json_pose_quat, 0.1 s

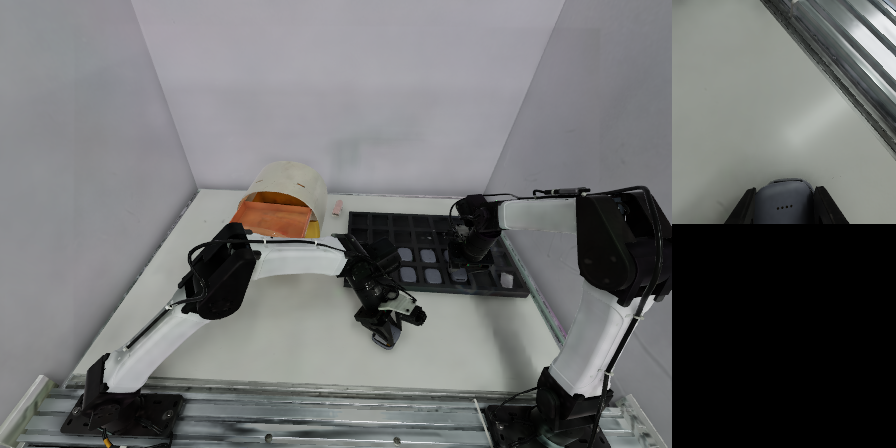R 367 -339 47, 20 -1 -98, 4 100 0, 42. L 175 -132 42, -39 -51 -77, -81 59 2, 40. Camera -174 2 672, 75 1 -66, 2 -100 2
{"right": {"position": [0.367, -0.339, 0.047], "rotation": [0.098, 0.021, 0.995, -0.001], "gripper": 0.042}, "left": {"position": [0.175, -0.132, 0.042], "rotation": [0.308, 0.430, -0.836, 0.147], "gripper": 0.040}}

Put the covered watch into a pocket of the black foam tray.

{"right": {"position": [0.360, -0.341, 0.039], "rotation": [0.090, 0.021, 0.996, -0.003], "gripper": 0.036}, "left": {"position": [0.172, -0.117, 0.004], "rotation": [0.298, 0.439, -0.841, 0.112], "gripper": 0.035}}
